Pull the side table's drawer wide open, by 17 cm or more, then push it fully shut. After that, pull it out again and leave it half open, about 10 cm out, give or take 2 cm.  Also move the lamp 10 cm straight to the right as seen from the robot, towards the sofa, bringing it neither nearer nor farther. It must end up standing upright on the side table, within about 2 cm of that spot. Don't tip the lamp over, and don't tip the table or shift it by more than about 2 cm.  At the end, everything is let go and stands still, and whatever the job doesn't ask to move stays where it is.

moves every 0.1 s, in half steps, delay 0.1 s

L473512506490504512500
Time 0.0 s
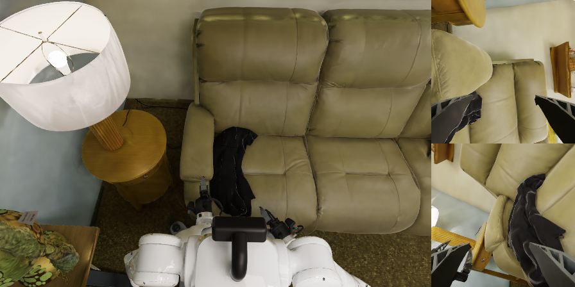C559 R555818350452514586546588511085e609743257 L483805381490506599508401507085e433756282

L445524512481508523500
L451510513488506518500
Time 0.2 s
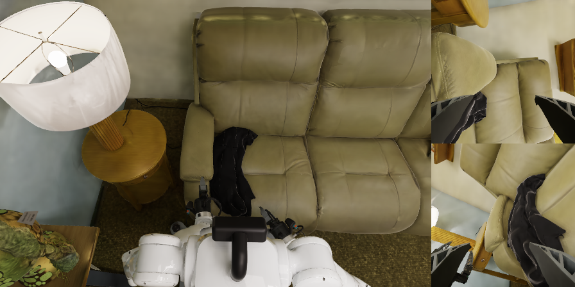C559 R555818350452514586546588511085e609743257 L478809382491514599515402515085e430754283

L452510515488506518500
L445520514481508523500e454468517
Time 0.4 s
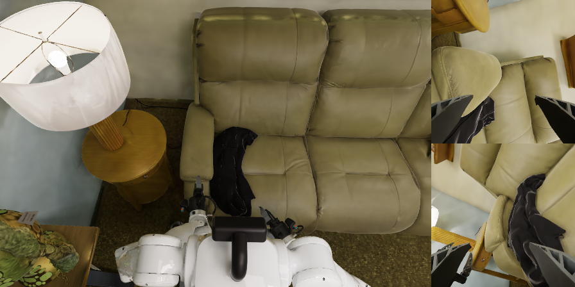C559 R555818350452514586546588511085e609743257 L475810383493518598520404519085e424751286

L452510515489506520500e466478505
L451510513488506518500
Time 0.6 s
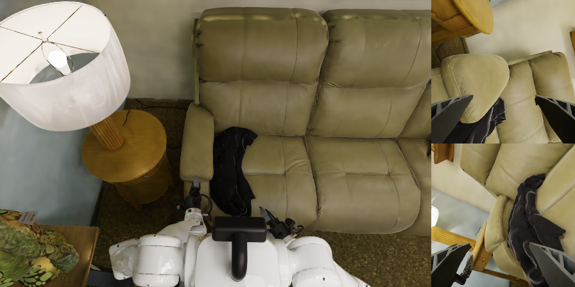C559 R555818350452514586546588511085e609743257 L469812385493522597529407523085e421748287

L443524512481508523500
L452512515488506518500
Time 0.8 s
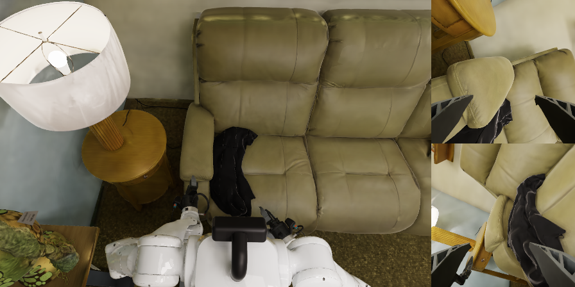C559 R555818350452514586546588511085e609743257 L464815385494529595536412530085e418745289

L454508517488506518500
L445522514481508523500e472470514
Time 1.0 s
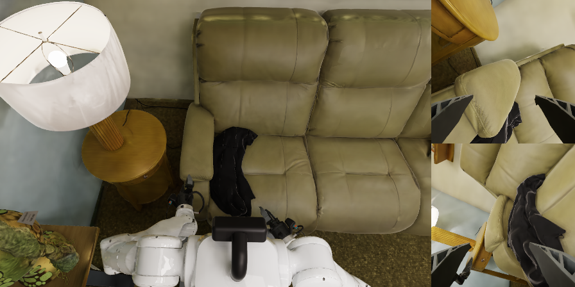C559 R555818350452514586546588511085e609743257 L460817386494534594541415533085e414742291

L454508515490506518500e480480503
L449510513488504518500
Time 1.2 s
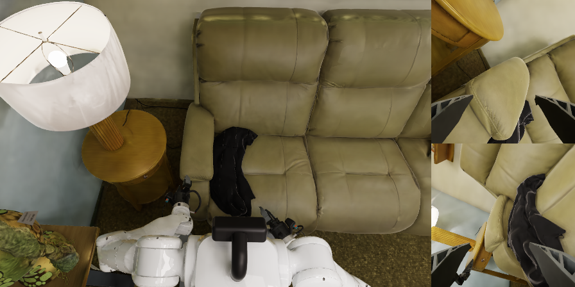C559 R555818350452514586546588511085e609743257 L455818388494537593548420535085e412740292

L441526510479508525500
L452510515488506518500
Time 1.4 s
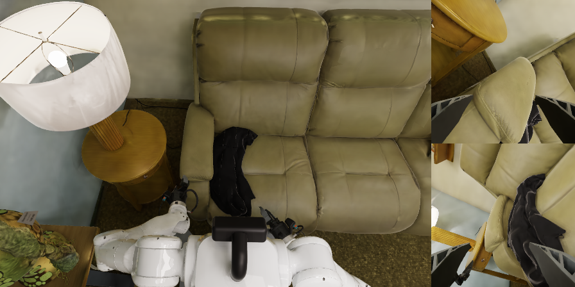C559 R555818350452514586546588511085e609743257 L450821387493544589555427540085e410737293

L452508519488504518500e489484506
L443522514481508523500e487482508
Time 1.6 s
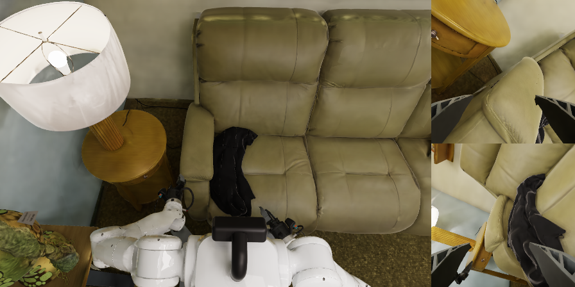C559 R555818350452514586546588511085e609743257 L447823389493548588560432542085e409735295

L449510513488504518500
L449510513488504518500
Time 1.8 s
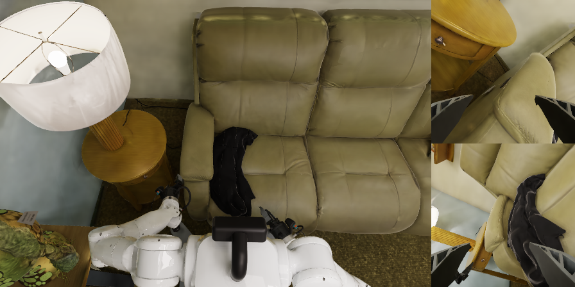C559 R555818350452514586546588511085e609743257 L440824390491551585565439544085e408734295

L443522514481508523500
L450512515488504518500
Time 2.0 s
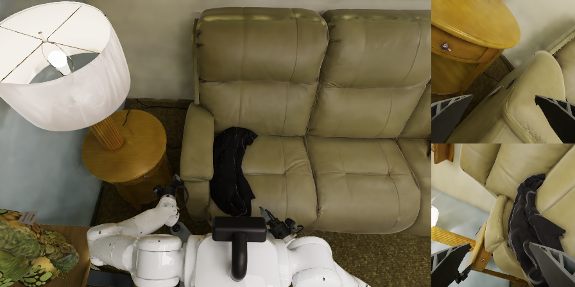C559 R555818350452514586546588511085e609743257 L436827391489557581571447546085e407732297

L452510517488506518500
L443524512481508523500
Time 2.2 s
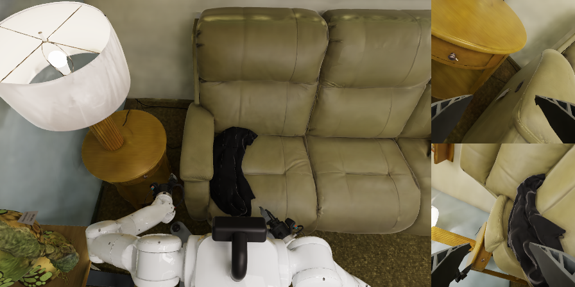C559 R555818350452514586546588511085e609743257 L432829392488560579575453547085e407731299

L450510515488504518500
L454510517488506518500
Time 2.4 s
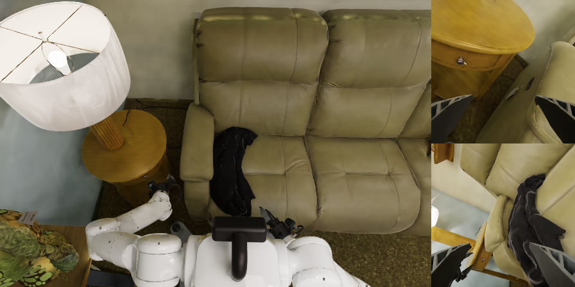C559 R555818350452514586546588511085e609743257 L426830393485563576579461548085e406730300

L443522514481508525500
L452512515488504518500
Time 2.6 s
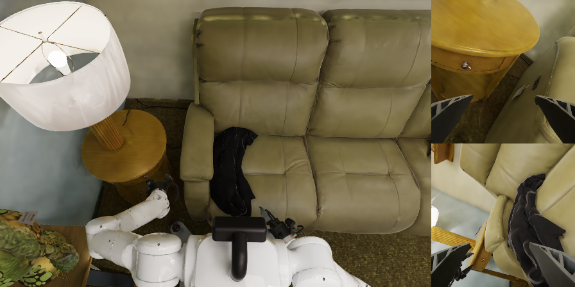C559 R555818350452514586546588511085e609743257 L420833394481567572583472548085e407730302

L464508515490504514500
L459516510484506518500
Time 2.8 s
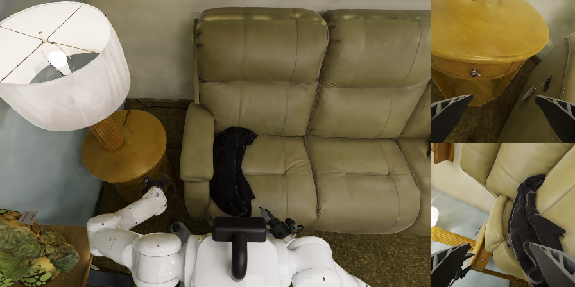C559 R555818350452514586546588511085e609743257 L417834395480569570585477547085e407729303

L456514514486506518500
L477506511493504509500
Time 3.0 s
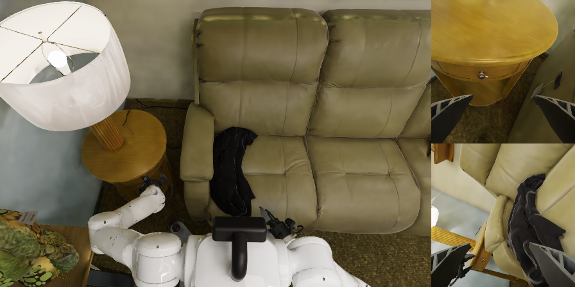C559 R555818350452514586546588511085e609743257 L413836396476571566587486547085e408729305

L481506509495502507500
L481508507493502509500
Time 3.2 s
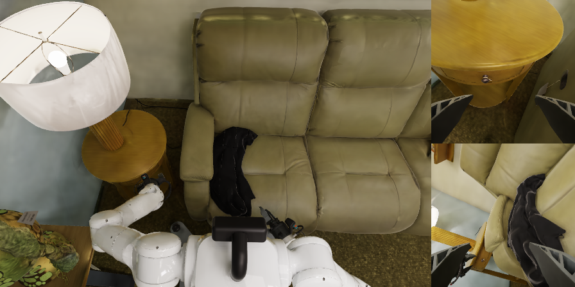C559 R555818350452514586546588511085e609743257 L411837396476572565588488546085e409729306

L479506507493502509500
L485506506495502507500
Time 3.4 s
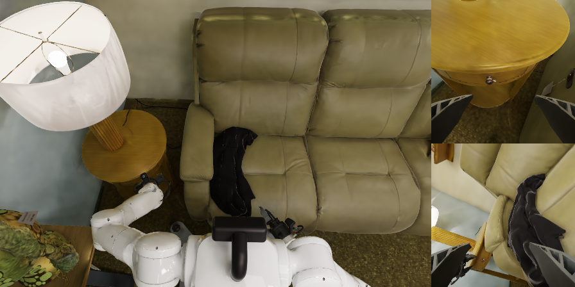C559 R555818350452514586546588511085e609743257 L409838397474573563589492546085e409730307

L484506504495502507500
L486506504495502507500
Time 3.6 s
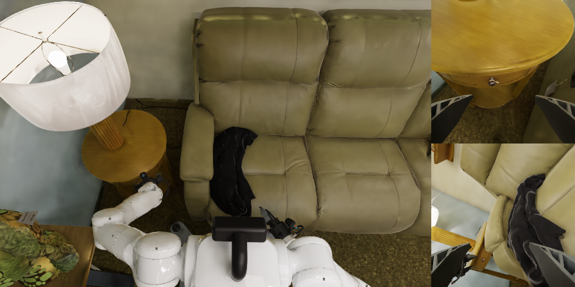C559 R555818350452514586546588511085e609743257 L407838397472573562589495545085e410730308

L487504506497502507500
L487504506497502507500
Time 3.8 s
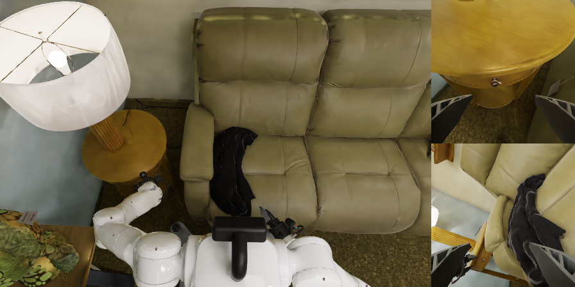C559 R555818350452514586546588511085e609743257 L406839398471574561589498545085e411730309

L492504503
hold
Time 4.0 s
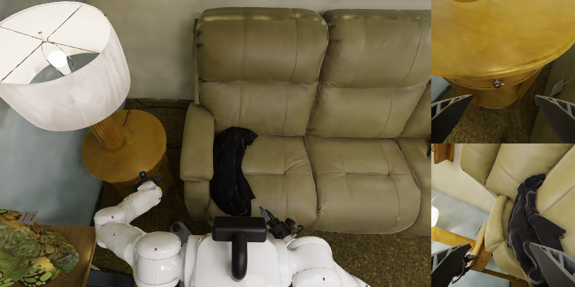C559 R555818350452514586546588511085e609743257 L405839398470574561590500544085e411730309

hold
hold
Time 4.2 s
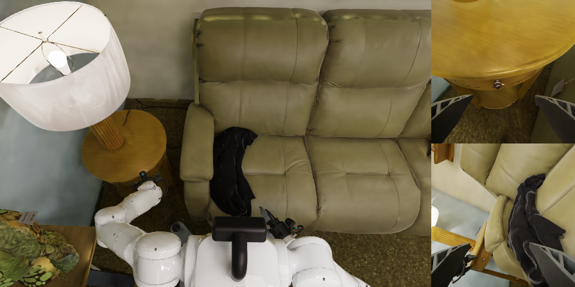C559 R555818350452514586546588511085e609743257 L405839398470574561590500544085e412731309

hold
L480510499498490500500
L461520497498480500500
L455526498500476498500
